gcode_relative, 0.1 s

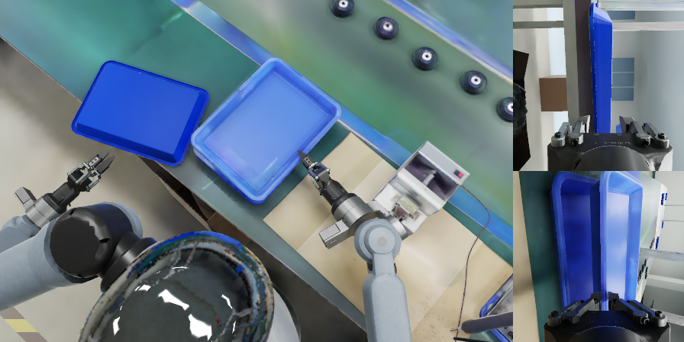R 424 105 98, 31 88 -37, 1 39 92, 9. L 117 515 19, 100 -6 -1, 1 -3 100, 44. Camera 80 -36 1093, 23 19 -95, 64 -77 0

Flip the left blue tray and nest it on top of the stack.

T1 G91 G1 X1.5 Y1.7 Z0.0 A-0.1 B0.0 C0.2 S0.0
T2 G91 G1 X-0.6 Y-0.1 Z-0.7 A-0.5 B-0.1 C0.2 S43.6
